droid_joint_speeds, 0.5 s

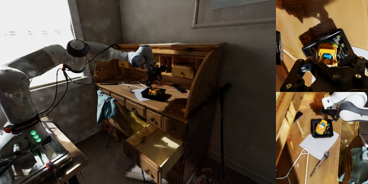R joints 9 72 -49 -52 52 123 -97, 825 -217 453, 26 -9 -96, -88 38 -27, 77. Camera -43 -804 847, 69 62 -38, 65 -76 -6

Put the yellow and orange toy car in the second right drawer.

[-0.09, 0.13, 0.00, 0.20, 0.00, 0.00, 0.07, 0.10]
